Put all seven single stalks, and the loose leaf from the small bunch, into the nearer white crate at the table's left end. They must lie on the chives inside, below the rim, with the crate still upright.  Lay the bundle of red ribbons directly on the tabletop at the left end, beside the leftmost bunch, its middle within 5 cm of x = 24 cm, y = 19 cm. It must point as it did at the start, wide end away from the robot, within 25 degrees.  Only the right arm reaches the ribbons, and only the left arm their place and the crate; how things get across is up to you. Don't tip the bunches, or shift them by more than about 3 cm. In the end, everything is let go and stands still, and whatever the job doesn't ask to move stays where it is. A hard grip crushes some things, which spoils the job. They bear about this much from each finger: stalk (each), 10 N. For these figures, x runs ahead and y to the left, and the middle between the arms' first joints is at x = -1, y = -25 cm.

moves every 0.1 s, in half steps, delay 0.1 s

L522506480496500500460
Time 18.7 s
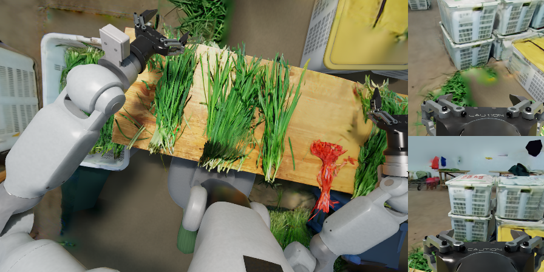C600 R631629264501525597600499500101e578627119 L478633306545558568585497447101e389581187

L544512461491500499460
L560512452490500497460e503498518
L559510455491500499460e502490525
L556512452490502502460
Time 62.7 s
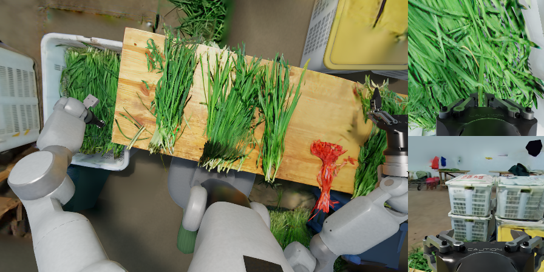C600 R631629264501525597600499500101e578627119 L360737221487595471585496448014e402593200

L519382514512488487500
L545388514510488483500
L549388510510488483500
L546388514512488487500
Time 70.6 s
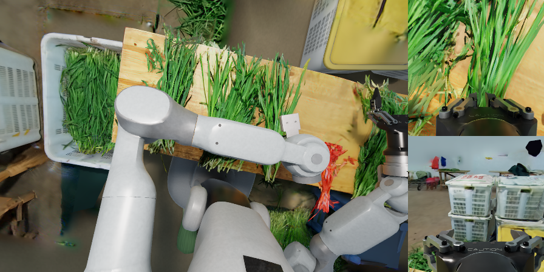C600 R631629264501525597600499500101e578627119 L564669215514599493598488518016e465592242

L502512499
L500512500
L500514500
L499514498e503496503
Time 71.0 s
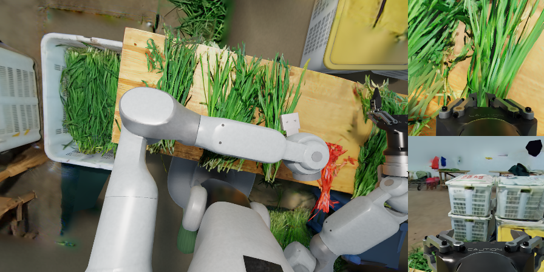C600 R631629264501525597600499500101e578627119 L564672215513599493598489518016e467593241

L499514498e503494503
L497514499
L497512499
L497510499
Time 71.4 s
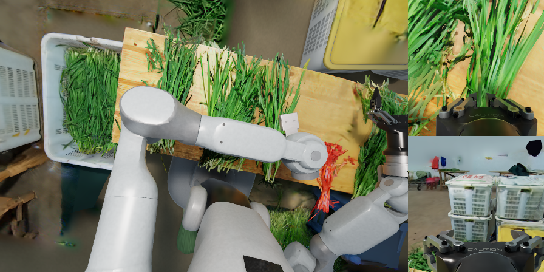C600 R631629264501525597600499500101e578627119 L564673215513599493598488518016e467593242

L497510499
L497510499
L497508499
L497508499
L497508499
L497508499
L497508499
L497508499
L497508499
L497508499
L497508499
L497508499500500500489
L497508499500500500490
L495508498501500502493
L492508497
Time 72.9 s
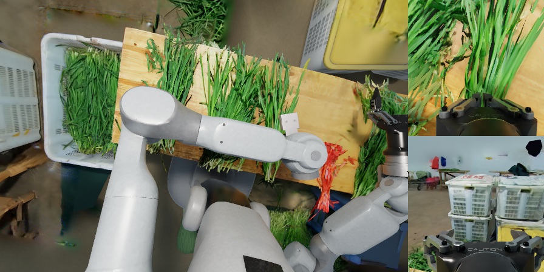C600 R631629264501525597600499500101e578627119 L565673215514599494598488518006e467593242

L492508497
L493508499
L493508499
L492508497499500503507
L492508497
L493508499
L493508499
L492508497
L492508497
L492508497
L492508497
L492508497
L492508497
L493508499
L492508497
L492508497
L493486499
L493464499
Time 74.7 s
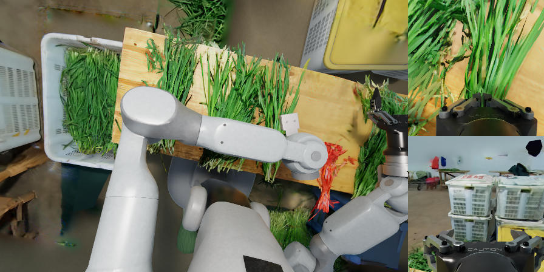C600 R631629264501525597600499500101e578627119 L565673215513599494598488518005e467592242

L482428503
L471406509
L481438507
L496478500
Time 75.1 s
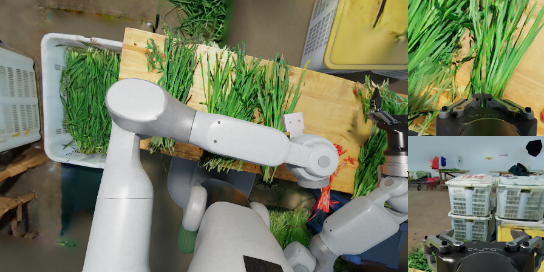C600 R631629264501525597600499500101e578627119 L561660216512599494598489519005e464587245

L500500500
L500500500
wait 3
L470494501499500498500
L441490502500500496500
L428488503
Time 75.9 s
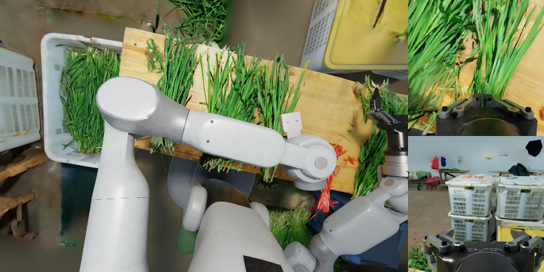C600 R631629264501525597600499500101e578627119 L557659216513599494598488519005e460586245

L430488498500500496500
L431490500
L429490501
L430490502501500497500
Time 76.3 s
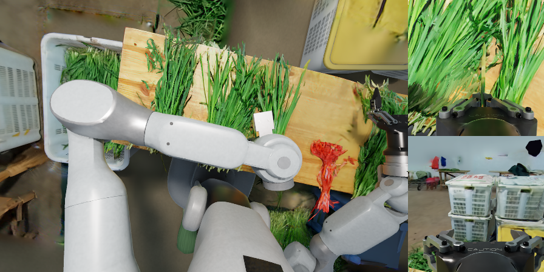C600 R631629264501525597600499500101e578627119 L542657217515599494597487519005e443583243

L429492501
L427494501
L430494502499498498500
L427494501
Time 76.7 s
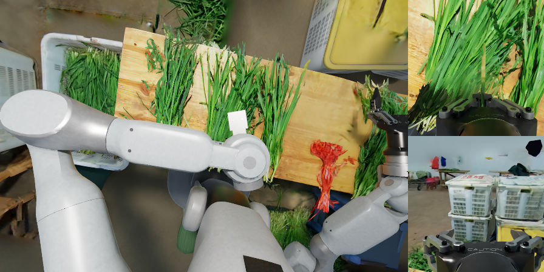C600 R631629264501525597600499500101e578627119 L527656218516599494597486520005e427579239

L429494501
L429494501501500502500
L427494501
L427496501503498501500
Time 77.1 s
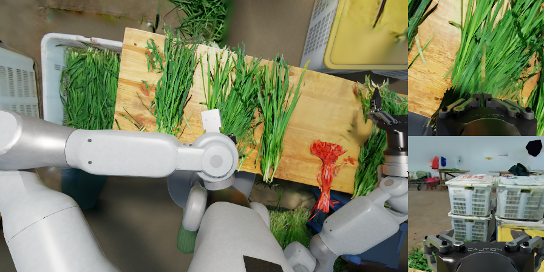C600 R631629264501525597600499500101e578627119 L512655219515599494597486520005e411572231

L427498501
L429498501
L427496501
L425498502499498503500
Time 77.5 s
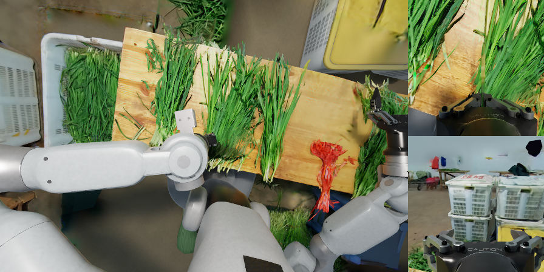C600 R631629264501525597600499500101e578627119 L498655220515599496597486521005e398564220

L425498500
L427498501501498504500
L427498501
L427500501
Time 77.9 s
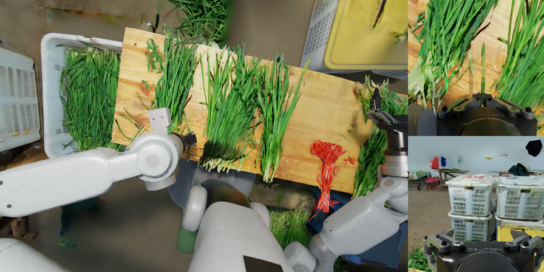C600 R631629264501525597600499500101e578627119 L483654220513599496597488522005e388554208

L424500503501498504500
L425500502
L427500501501498504500
L424500503
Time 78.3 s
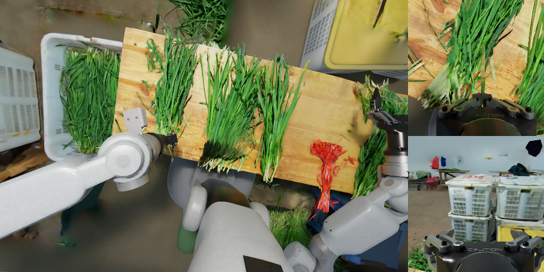C600 R631629264501525597600499500101e578627119 L468654221512599497597489522005e382544195

L424500505500498504500
L422502505
L424502505501498504500
L420502504e501448459
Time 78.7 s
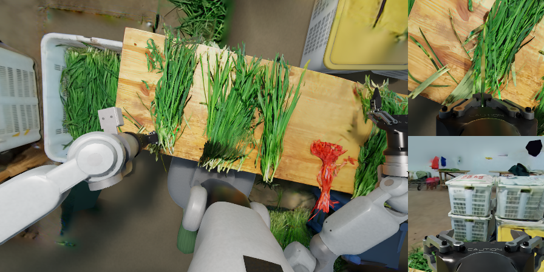C600 R631629264501525597600499500101e578627119 L454654222510599497597491522005e380535183

L422502504500498504500e504448466
L420500511502498506500
L424502509502498506500
L422506504500496504500
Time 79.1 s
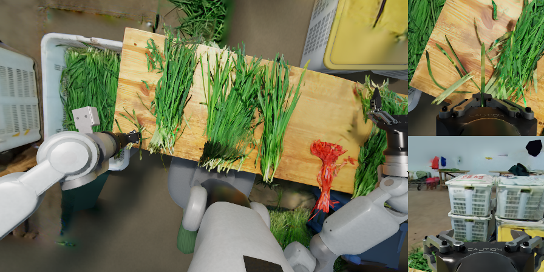C600 R631629264501525597600499500101e578627119 L439654223508600498597493523005e380526176

L424506503500498504500
L420508504
L422512504501498504500e509466494
L420512504502496506500e510466503
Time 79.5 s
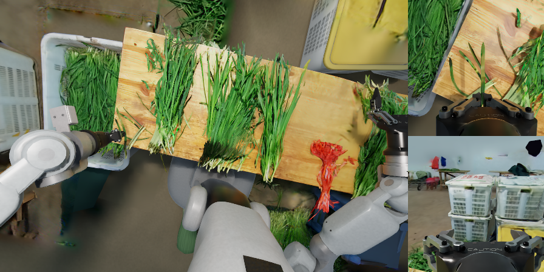C600 R631629264501525597600499500101e578627119 L424656223506600498597495524005e381521171

L421514506500498506500
L423516507
L422520504500498504500
L422522504e506486519
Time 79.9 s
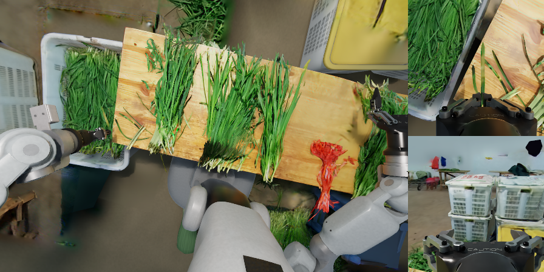C600 R631629264501525597600499500101e578627119 L410659224504600499597497524005e382517172

L425526502500498504500e505488528
L424526509502498506500
L429532507
L430536502500498504500
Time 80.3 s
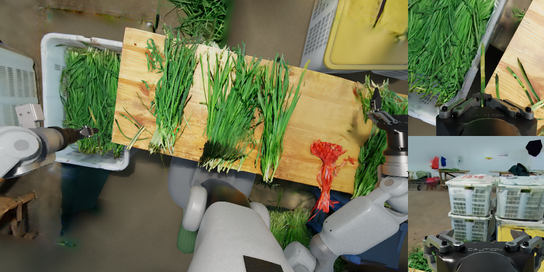C600 R631629264501525597600499500101e578627119 L396664225502600500597499525005e383516176

L432538502e499516535
L435542505500500504500e499518539
L434544507
L441546509500498504500
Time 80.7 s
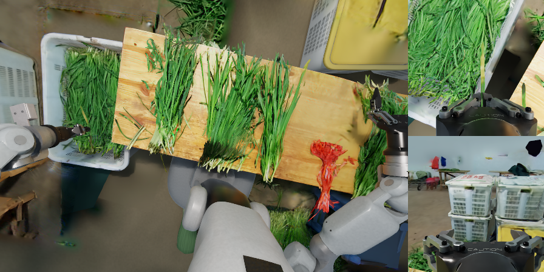C600 R631629264501525597600499500101e578627119 L383672226499600499597501525004e382520182

L441550502
L447556502
L445556503
L449558503498500505500
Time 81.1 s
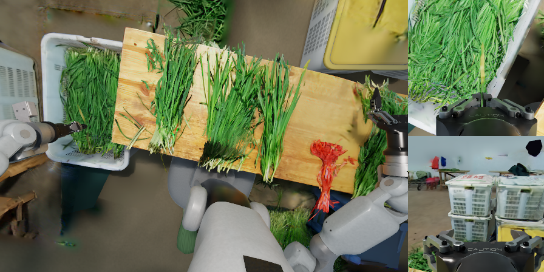C600 R631629264501525597600499500101e578627119 L373683227498600499597502526004e381529187

L454562503
L460564503
L460564501
L462566502
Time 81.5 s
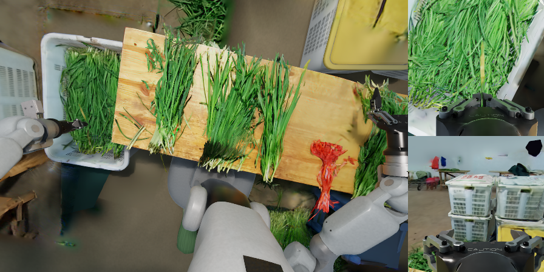C600 R631629264501525597600499500101e578627119 L366696228497600498597503526004e382540193

L466568501497500503500
L468568502
L473568502
L472568500
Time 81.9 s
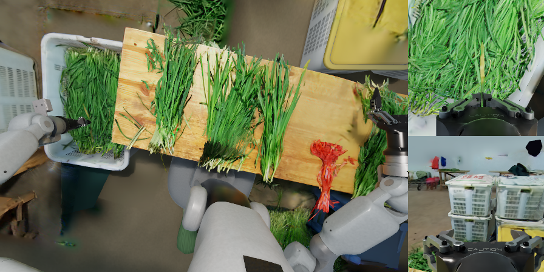C600 R631629264501525597600499500101e578627119 L362708228496600497596504526004e383552197

L477570501499502503500
L479570502
L484564502e527580502
L481540501e519552499
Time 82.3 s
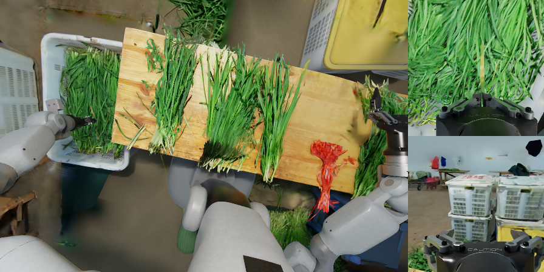C600 R631629264501525597600499500101e578627119 L359723228496600496597504525004e388568201

L487530505499498503500
L489532504
L497534503
L492524501
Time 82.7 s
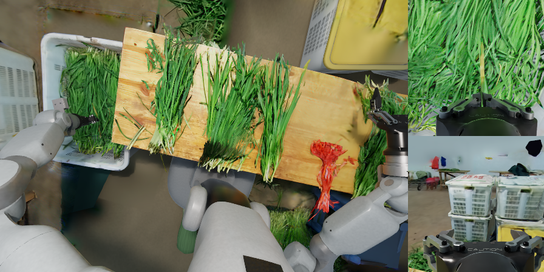C600 R631629264501525597600499500101e578627119 L358732229496600496597505525004e393579202

L490518497
L495516498
L495516498
L495514498
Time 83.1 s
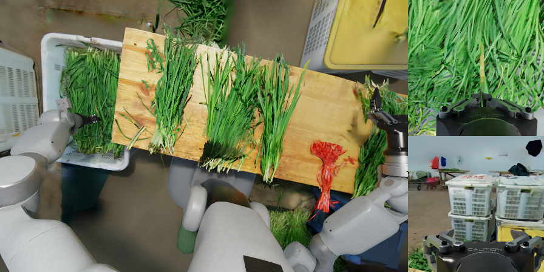C600 R631629264501525597600499500101e578627119 L357736229495600496597506525004e396585202

L495514498
L495514498
L495508498
L495500498
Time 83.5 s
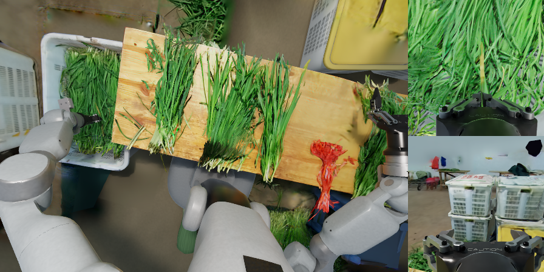C600 R631629264501525597600499500101e578627119 L357739229495600496597506525004e399589202

L497498497
hold
hold
hold
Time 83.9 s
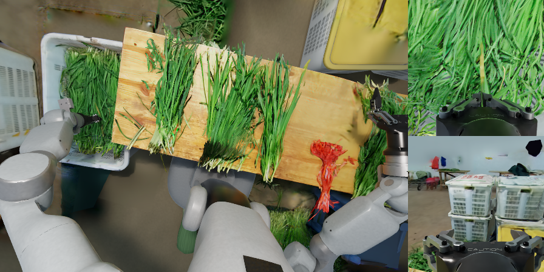C600 R631629264501525597600499500101e578627119 L357739229495600496597506525004e399589202

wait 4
L498496501498500501514
L500494500498500501512
L516452507501504497509
L534412510504508494500
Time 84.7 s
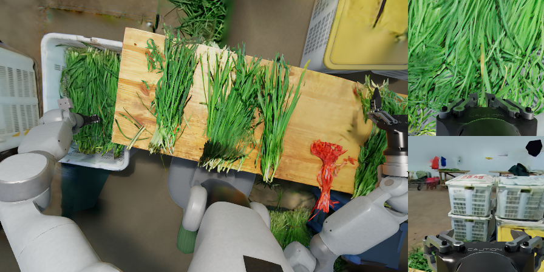C600 R631629264501525597600499500101e578627119 L356737228494600494597507525015e397585202

L549390515505508491500
L569396507503508490500
L572396508503510490500
L568394509503512492500
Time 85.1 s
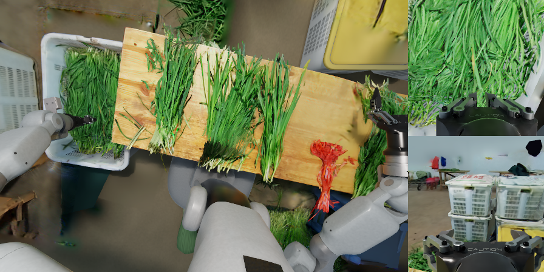C600 R631629264501525597600499500101e578627119 L362715230496600497598504519016e385560199

L570394508505512491500
L572396508505510491500
L573398505503512492500
L578398505503514492500
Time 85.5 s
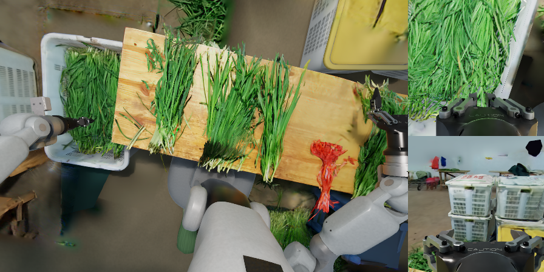C600 R631629264501525597600499500101e578627119 L373693231500600500599500512016e382538192

L582402506506514493500
L586406504506514493500
L597414500504516494500
L600420501506518493500e519428484
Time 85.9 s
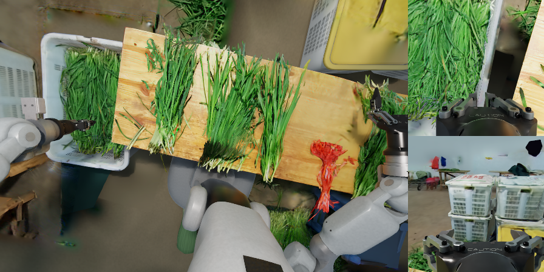C600 R631629264501525597600499500101e578627119 L388674232503600503600497502016e382522184

L596440498506516493500e518442497
L582458495503514497500
L575468494503512497500
L575476494503512497500
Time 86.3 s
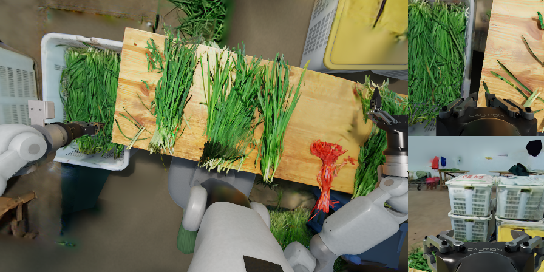C600 R631629264501525597600499500101e578627119 L404662231506600506600495492016e385512182

L578482495505514496500e508484510
L579486494505514496500e509486516
L576488491504512499500
L580492489503512497500
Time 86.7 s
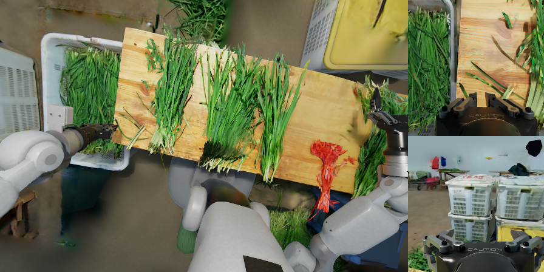C600 R631629264501525597600499500101e578627119 L418659230507599509598494483016e386509183

L582494489503514497500
L579496492505514496500
L583496492505512496500
L581498491503512497500e496524523
